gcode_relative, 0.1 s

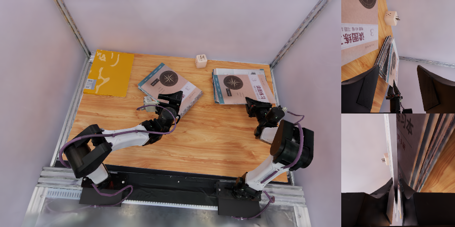R 446 -372 84, 95 7 -31, -31 -4 -95, 10. L 371 0 179, 96 -10 -27, 25 -12 96, 65. Camera -42 17 921, 41 1 -91, 7 -100 2

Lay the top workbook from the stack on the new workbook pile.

T1 G91 G1 X0.3 Y0.5 Z4.9 A0.2 B0.5 C0.0 S0.0
T2 G91 G1 X-1.3 Y-11.5 Z5.0 A-0.5 B-0.3 C-0.9 S70.4
